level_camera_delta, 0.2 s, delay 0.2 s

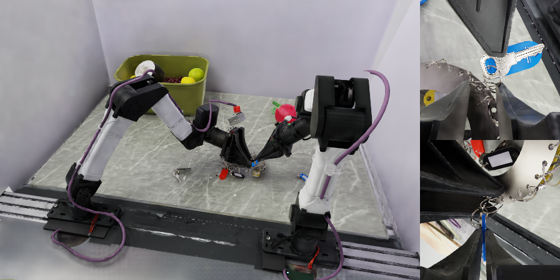R 155 602 670, -67 73 16, 65 67 -35, 4. L 126 631 677, 87 8 -49, -44 -32 -84, 24. Camera 705, 0 62 78, 100 0 0

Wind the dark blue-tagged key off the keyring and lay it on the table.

R501503499498499499496 L500501500506500497503
